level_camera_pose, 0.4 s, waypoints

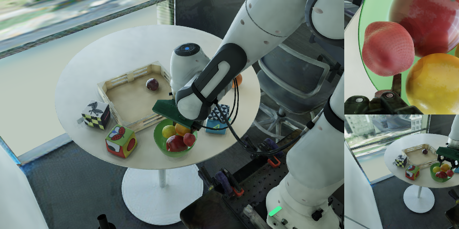R 42 797 611, 0 100 -1, -84 0 54, 68. Camera 879, 0 76 64, 100 0 0
R511699403500600499416500554068

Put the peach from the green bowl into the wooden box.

R511699404500600500415500553069
